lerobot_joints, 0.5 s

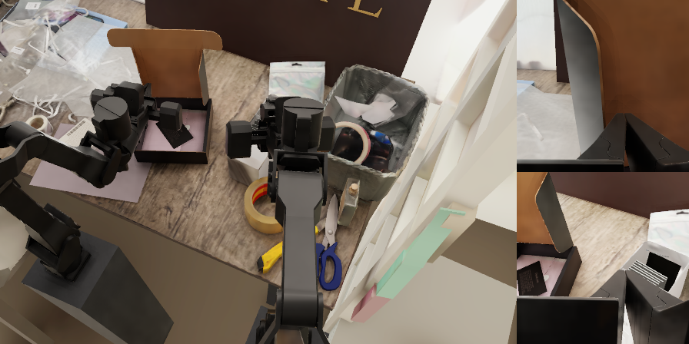R joints 18 67 47 -9 -16 1, 337 -69 219, 72 53 -45, 53 -84 -14, 0. L joints -10 87 18 60 -23 0, 378 233 133, 96 22 -15, 22 -97 -6, 0. Camera -137 -240 882, 47 19 -86, 38 -92 0
{"right_j1.pos": 18.0, "right_j2.pos": 66.7, "right_j3.pos": 46.8, "right_j4.pos": -8.5, "right_j5.pos": -16.1, "right_j6.pos": 0.6, "right_grip.pos": 0, "left_j1.pos": -10.0, "left_j2.pos": 86.6, "left_j3.pos": 17.5, "left_j4.pos": 60.1, "left_j5.pos": -22.8, "left_j6.pos": 0.2, "left_grip.pos": 0}

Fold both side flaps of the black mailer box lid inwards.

{"right_j1.pos": 18.0, "right_j2.pos": 66.7, "right_j3.pos": 46.8, "right_j4.pos": -8.5, "right_j5.pos": -16.1, "right_j6.pos": 0.6, "right_grip.pos": 0, "left_j1.pos": -9.2, "left_j2.pos": 85.5, "left_j3.pos": 16.6, "left_j4.pos": 60.0, "left_j5.pos": -23.0, "left_j6.pos": 0.2, "left_grip.pos": 0}
